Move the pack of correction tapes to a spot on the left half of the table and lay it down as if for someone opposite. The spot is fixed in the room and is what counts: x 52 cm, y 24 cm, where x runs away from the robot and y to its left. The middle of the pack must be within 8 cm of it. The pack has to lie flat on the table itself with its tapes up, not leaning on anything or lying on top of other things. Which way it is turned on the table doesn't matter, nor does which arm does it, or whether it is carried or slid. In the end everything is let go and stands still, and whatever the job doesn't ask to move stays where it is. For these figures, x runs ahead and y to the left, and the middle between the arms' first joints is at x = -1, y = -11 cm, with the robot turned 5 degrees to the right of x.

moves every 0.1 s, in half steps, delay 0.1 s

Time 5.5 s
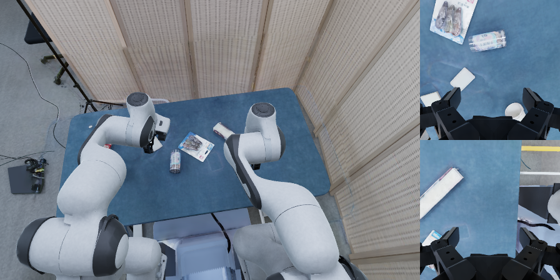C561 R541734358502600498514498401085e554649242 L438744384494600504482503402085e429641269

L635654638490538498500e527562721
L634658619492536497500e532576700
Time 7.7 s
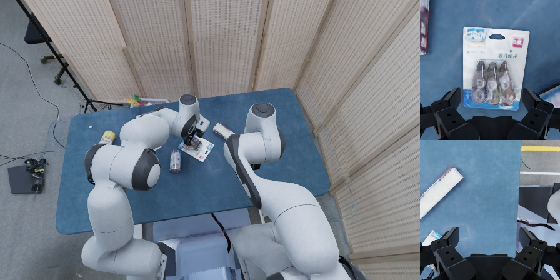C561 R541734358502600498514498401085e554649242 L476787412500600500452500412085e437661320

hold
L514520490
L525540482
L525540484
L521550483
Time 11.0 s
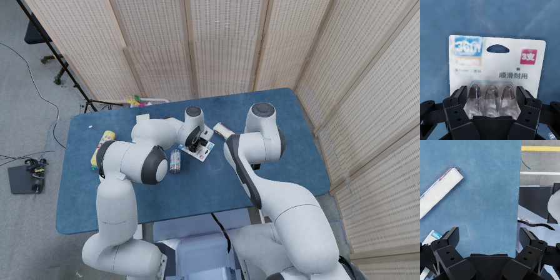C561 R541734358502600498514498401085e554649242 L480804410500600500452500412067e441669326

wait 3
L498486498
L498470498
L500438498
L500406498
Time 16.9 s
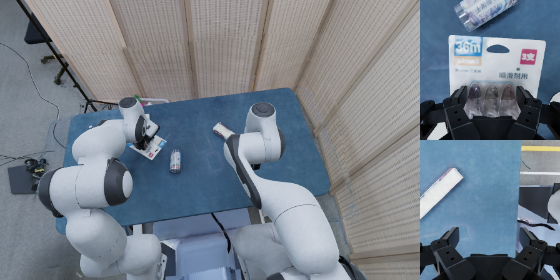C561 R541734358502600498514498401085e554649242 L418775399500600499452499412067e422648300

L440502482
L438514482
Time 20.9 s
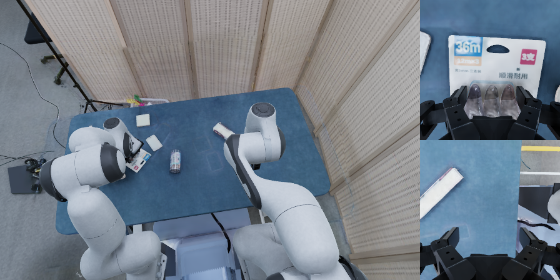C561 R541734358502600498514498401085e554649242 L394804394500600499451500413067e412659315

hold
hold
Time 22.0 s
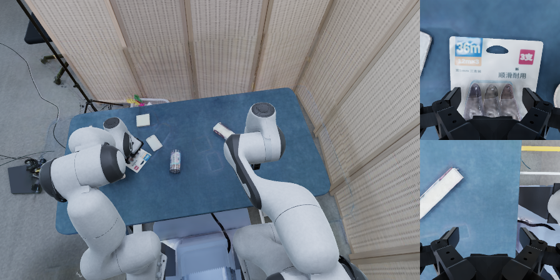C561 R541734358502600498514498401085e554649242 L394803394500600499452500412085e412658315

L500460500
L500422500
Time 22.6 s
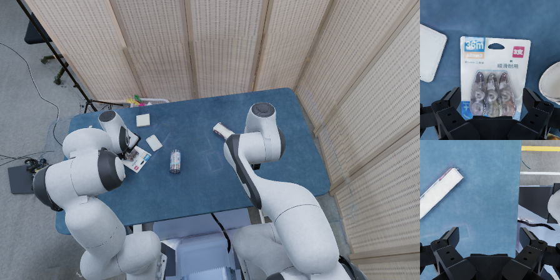C561 R541734358502600498514498401085e554649242 L393788394499600500452500412085e415652306

L507452493
L507490495
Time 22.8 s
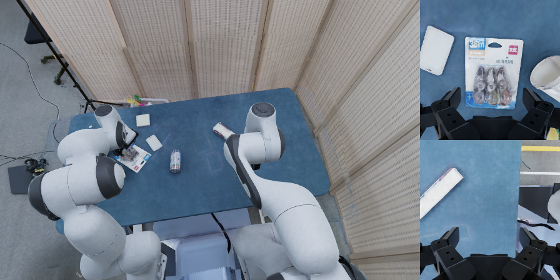C561 R541734358502600498514498401085e554649242 L393780394499600500452500412085e417649301

L509512497
L506516501
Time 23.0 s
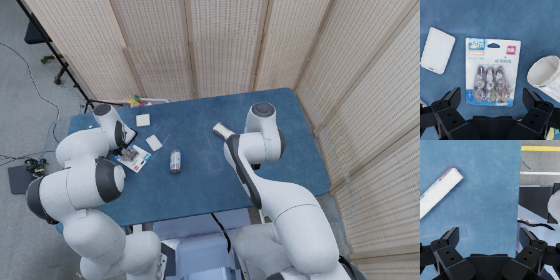C561 R541734358502600498514498401085e554649242 L393778393499600501452500412085e417648299

L505514505
L505510509
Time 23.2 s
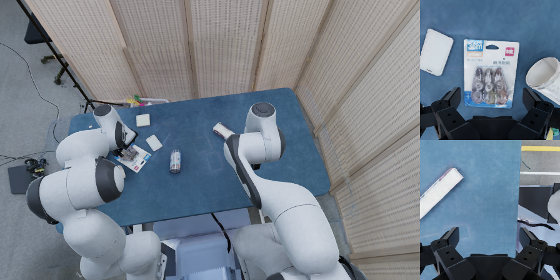C561 R541734358502600498514498401085e554649242 L393778392499600500452499412085e417648299

L505508509
L502506511
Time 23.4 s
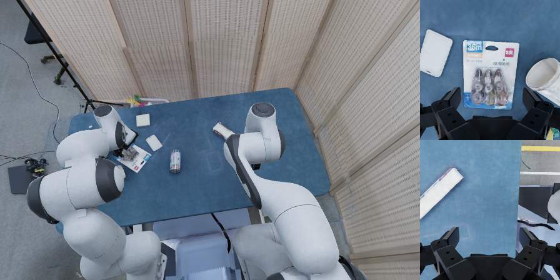C561 R541734358502600498514498401085e554649242 L393779392499600499451499413085e417648299

L500502512
L498500512
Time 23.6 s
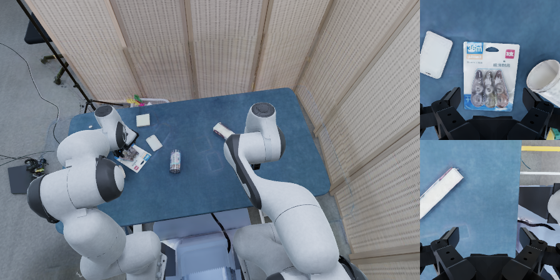C561 R541734358502600498514498401085e554649242 L394780392500600499452499412085e417648300

L496498510
L495498507
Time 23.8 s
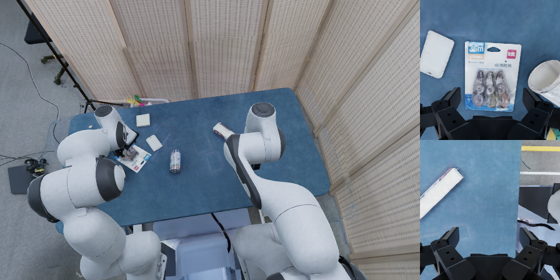C561 R541734358502600498514498401085e554649242 L394780393500600500452500412085e417648300

L497498504
hold
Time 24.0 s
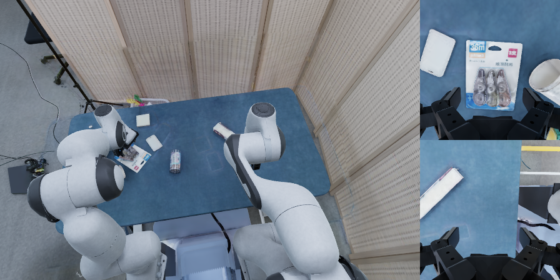C561 R541734358502600498514498401085e554649242 L394780393500600500452500412085e417648300

hold
hold
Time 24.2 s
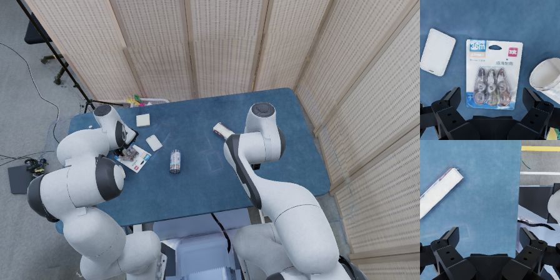C561 R541734358502600498514498401085e554649242 L394780394500600500452500412085e417649300

hold
hold
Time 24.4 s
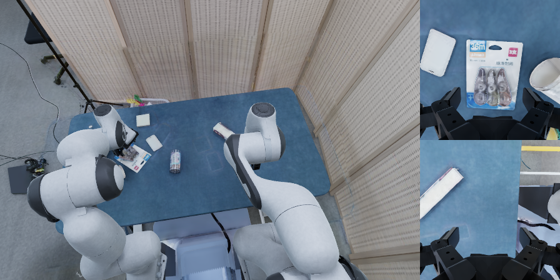C561 R541734358502600498514498401085e554649242 L394780394500600500452500412085e417649300

hold
hold
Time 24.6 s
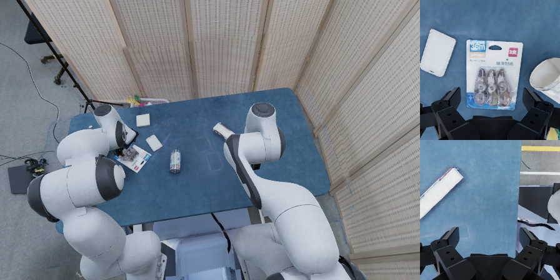C561 R541734358502600498514498401085e554649242 L394780394500600500452500413085e417649300

hold
hold
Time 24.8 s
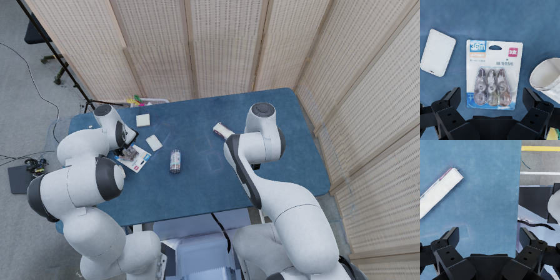C561 R541734358502600498514498401085e554649242 L394780394500600500452500413085e417649300

hold
hold
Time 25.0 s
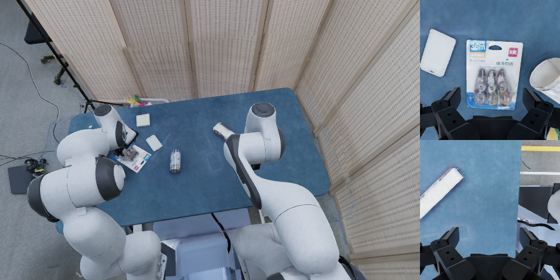C561 R541734358502600498514498401085e554649242 L394780394500600500452500413085e417649300

hold
hold
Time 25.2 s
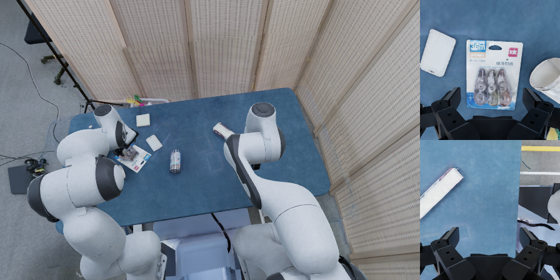C561 R541734358502600498514498401085e554649242 L394780394500600500452500413085e417649300

hold
hold
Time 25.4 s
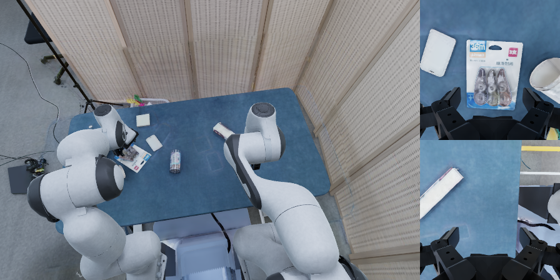C561 R541734358502600498514498401085e554649242 L394780394500600500452500413085e417649300

done
